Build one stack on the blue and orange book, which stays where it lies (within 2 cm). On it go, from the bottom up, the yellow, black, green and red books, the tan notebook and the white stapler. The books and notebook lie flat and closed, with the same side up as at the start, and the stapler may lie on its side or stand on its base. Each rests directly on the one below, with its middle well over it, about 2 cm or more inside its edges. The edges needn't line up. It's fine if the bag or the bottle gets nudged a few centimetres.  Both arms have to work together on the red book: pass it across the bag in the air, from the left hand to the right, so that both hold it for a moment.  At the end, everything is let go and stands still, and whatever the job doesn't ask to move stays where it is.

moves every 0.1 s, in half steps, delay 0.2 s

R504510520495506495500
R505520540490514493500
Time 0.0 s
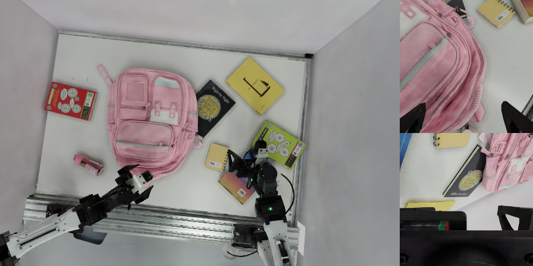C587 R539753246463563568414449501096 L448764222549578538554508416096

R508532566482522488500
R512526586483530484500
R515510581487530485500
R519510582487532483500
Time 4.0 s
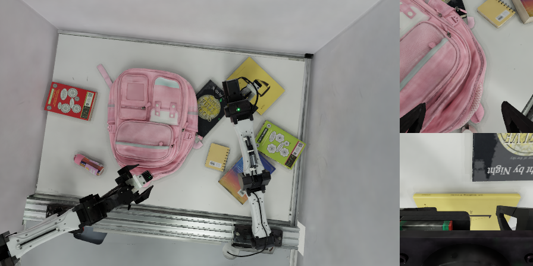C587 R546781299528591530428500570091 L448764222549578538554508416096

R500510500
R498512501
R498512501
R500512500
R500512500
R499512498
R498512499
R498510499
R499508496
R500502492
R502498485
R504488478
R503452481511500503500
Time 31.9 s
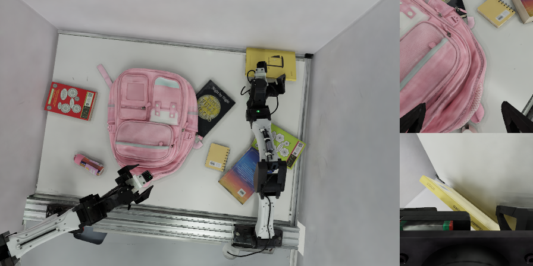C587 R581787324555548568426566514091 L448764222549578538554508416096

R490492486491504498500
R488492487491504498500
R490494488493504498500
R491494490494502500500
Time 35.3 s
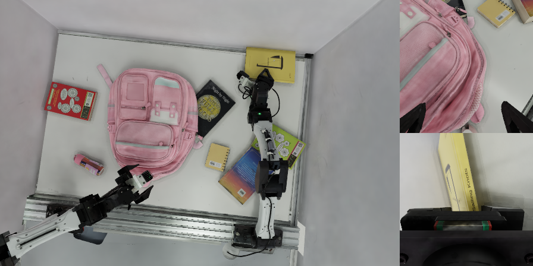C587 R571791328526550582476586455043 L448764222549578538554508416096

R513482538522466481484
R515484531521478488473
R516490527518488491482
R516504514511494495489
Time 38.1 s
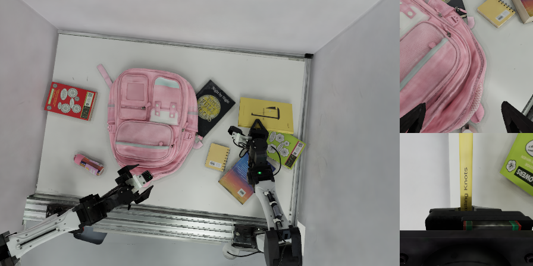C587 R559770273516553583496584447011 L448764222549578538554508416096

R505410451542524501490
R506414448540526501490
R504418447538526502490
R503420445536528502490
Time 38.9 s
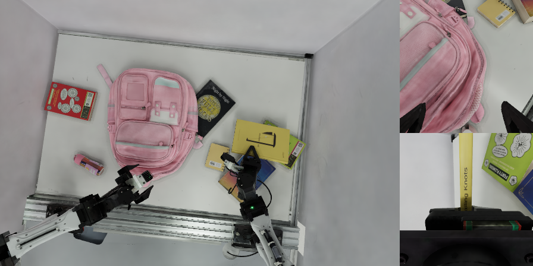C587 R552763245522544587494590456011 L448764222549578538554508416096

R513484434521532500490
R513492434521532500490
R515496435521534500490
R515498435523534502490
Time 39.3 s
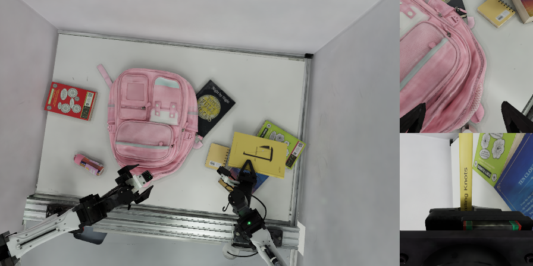C587 R549765234524543587494590457011 L448764222549578538554508416096

R522488459523532502490
R525488464523532502490
R525484470523532500490
R522486469522530498490
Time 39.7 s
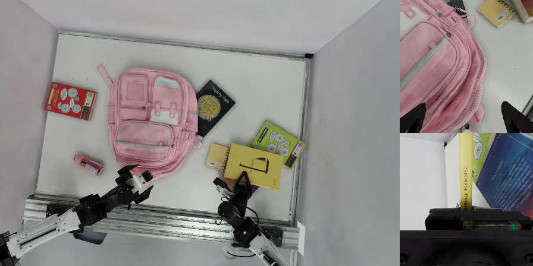C587 R547771223527543586493590458011 L448764222549578538554508416096

R519486470522528498490
R523486477522528496490
R526478489521526494490
R522472496523524493490
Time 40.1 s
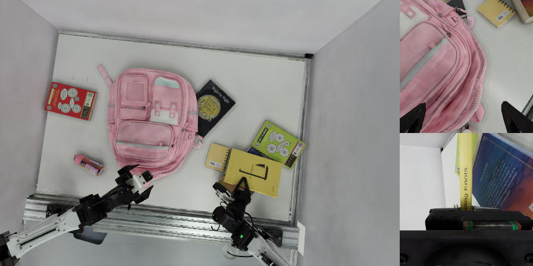C587 R546774216530543585489590458011 L448764222549578538554508416096

R517466501526522495490
R513466501527520492490
R509464502525518493490
R507466502523516492490
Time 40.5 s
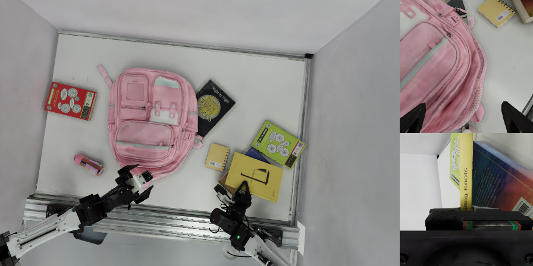C587 R548776213533543584487590459011 L448764222549578538554508416096

R507466504522514490490
R507466509520512490490
R507464510520510488490
R506462513518510489490
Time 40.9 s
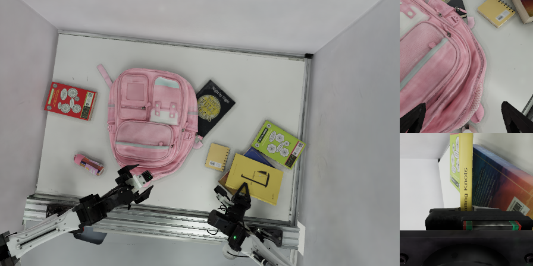C587 R548777211535542584485591461011 L448764222549578538554508416096

R504462513518508489490
R502462516518508489490
R500462516518508489490
R502464516518508491490
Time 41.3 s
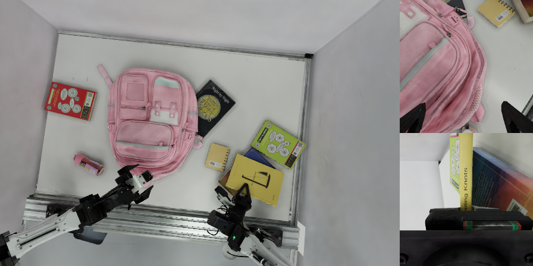C587 R549777211537542583485591461011 L448764222549578538554508416096

R504464513519506493490
R507468510519506493490
R507472509517504493490
R506478507513504496490
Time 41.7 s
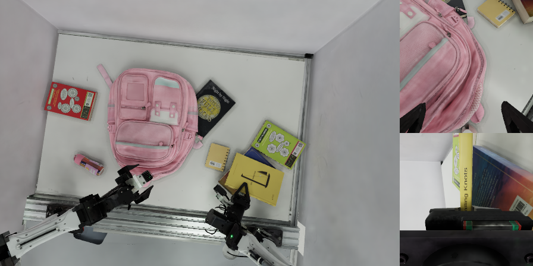C587 R548775212539539584486592463011 L448764222549578538554508416096

R505484505510502497490
R501492504506502498490
R501496502
hold
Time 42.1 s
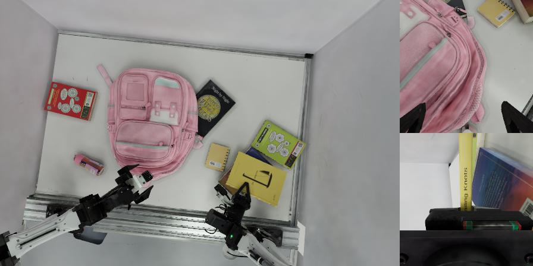C587 R549773213541534585488594468011 L448764222549578538554508416096

hold
hold
hold
hold
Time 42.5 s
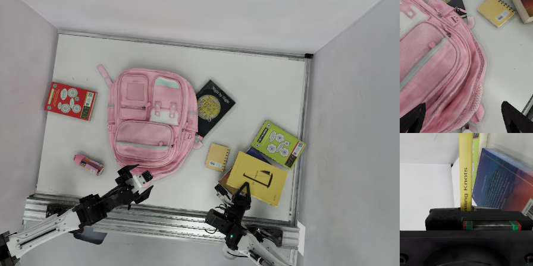C587 R549772213541533585489594469011 L448764222549578538554508416096

hold
R488522508
R479542514
R479546514
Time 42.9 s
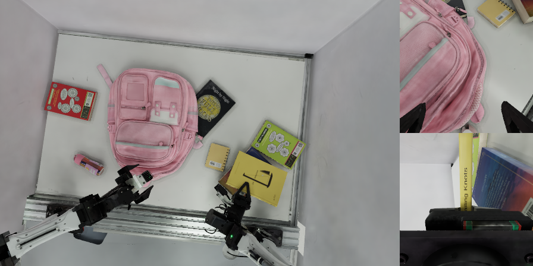C587 R549772213541533585488595470011 L448764222549578538554508416096

R486540510
R495524505502500506490
R502522501
R509522495490498503515
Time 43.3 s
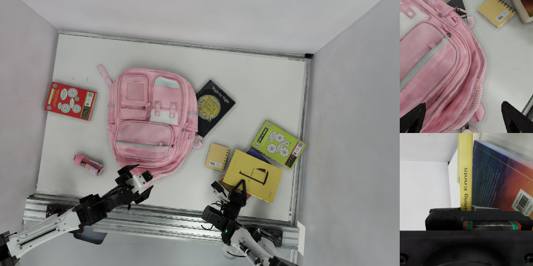C587 R545778215541532585487595470011 L448764222549578538554508416096

R512526492480498504515
R514526492470498504527
R511530489463496510514
R506536486456494512522
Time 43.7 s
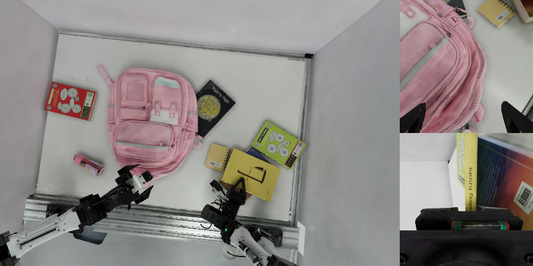C587 R545777217541533585484594471029 L448764222549578538554508416096

R498538486452492515514
R490538478456492512512
R484538467462490511500
R480538458467490507505
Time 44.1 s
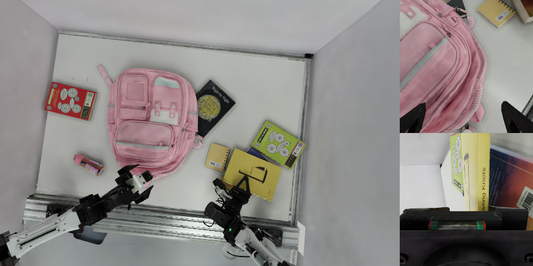C587 R547777217541544580479590462053 L448764222549578538554508416096

R481536454472492510500
R480532452474496511505
R483530453476498511500
R486530452477500508500
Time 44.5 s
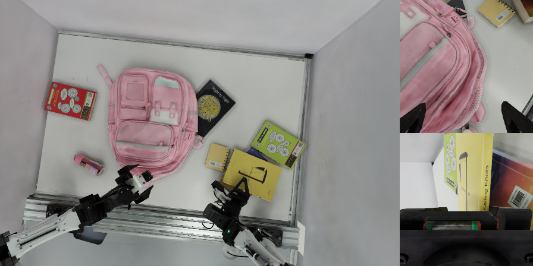C587 R545778214538548579481588456058 L448764222549578538554508416096

R490532451477500507500
R495530452479502506500
R497528451479504506500
R498510455480504504500
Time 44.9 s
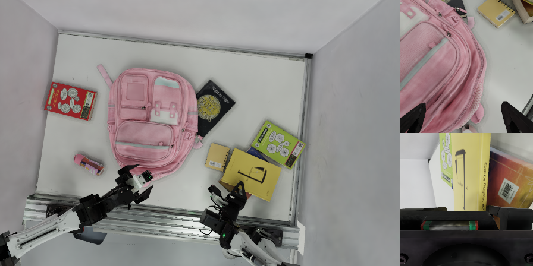C587 R541778210535550579480587454060 L448764222549578538554508416096

R504498455480504502500
R512468461479504500500
R519444465477506498500
R522458469477506498500
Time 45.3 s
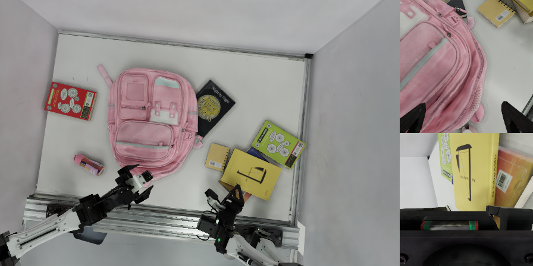C587 R538775208534550580477586455060 L448764222549578538554508416096

R524488468476504494500
R530524467474502489500
R528536467474502489500
R521536471475502492500
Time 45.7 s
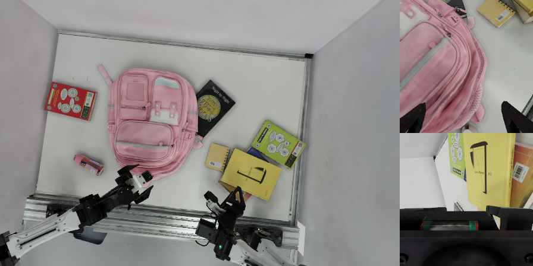C587 R537764207533550580474586457060 L448764222549578538554508416096

R519536472476502494500
R515534473478502496500
R512532478481502497500
R510526483485500498500
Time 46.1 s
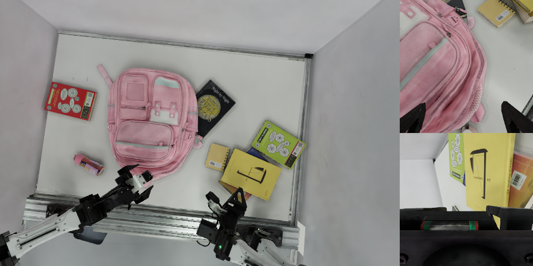C587 R539766206535552578476585453060 L448764222549578538554508416096

R505520488490500501500
R500510494494500502500
R498504499
hold
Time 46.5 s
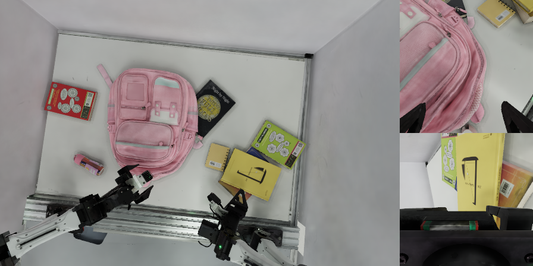C587 R541769203536557574477582448060 L448764222549578538554508416096

R497496503
R497496503
R497496503
R497496503
R497496503
R497496503
R497496503
R497496503
R489500520498504509500
R481502536494508514500
R469506561487514527506
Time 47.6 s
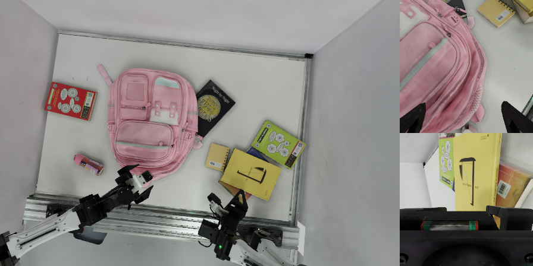C587 R541769203536558573477582447060 L448764222549578538554508416096

R453508576481518536506
R449506564484510532500
R440512567483508534500
R440518569479508537500
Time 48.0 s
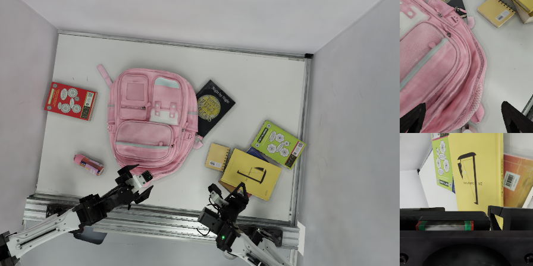C587 R539769212537566566461575447066 L448764222549578538554508416096

R448514560482508532500
R446512567483510536507
R440514569482510538507
R448512558484508533505
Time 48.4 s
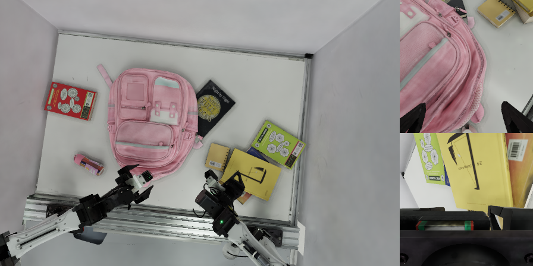C587 R534771221533575558449565444068 L448764222549578538554508416096

R447512569484512538500
R444514568482512540500
R450510560485510535500
R449512568484514538507
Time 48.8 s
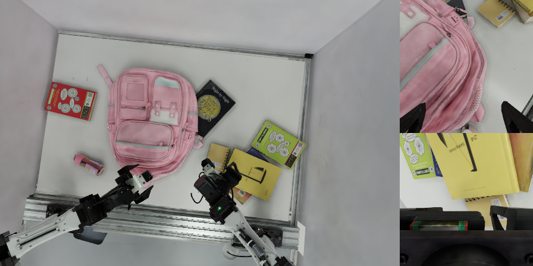C587 R529773230525583549437553443072 L448764222549578538554508416096

R446514567480514541507
R452510559483514536500
R453512563482516538500
R454514557478518539500
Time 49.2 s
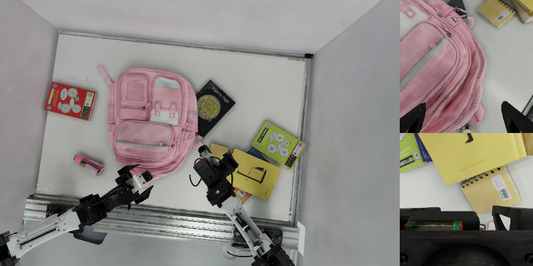C587 R523774242516589542426539445079 L448764222549578538554508416096

R458512549481516535500
R456514558479518537507
R455518554475520538507
R459514547479516535505
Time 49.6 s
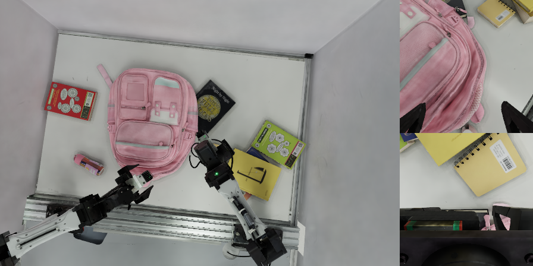C587 R518775249507593536418527449080 L448764222549578538554508416096

R463520546481516535500
R467526536480516533500
R470532527484512525500
R476540519489510520500
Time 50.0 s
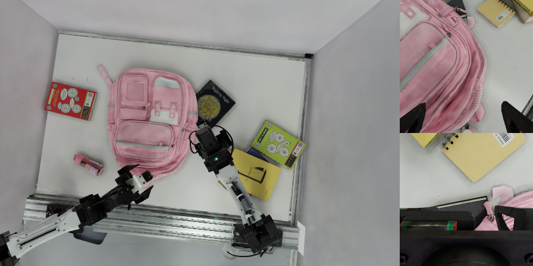C587 R514777258497596529412512453086 L448764222549578538554508416096

R487542504491506513500
R487540504495504512500
R489552505496504509500
R490562503494504510500
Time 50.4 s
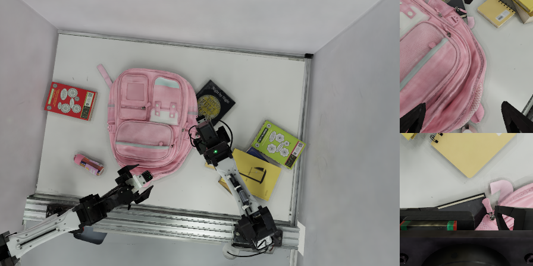C587 R512781260494597525410506456086 L448764222549578538554508416096

R490556503496504509500
R491548505496502509500
R490540509498502509500
R490536509499502511500
